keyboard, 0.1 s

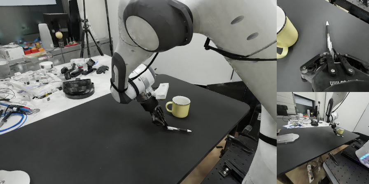R 125 535 672, 54 82 -18, -25 -5 -97, 12. Camera 559, 0 47 88, 100 0 0

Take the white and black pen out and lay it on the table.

> x12
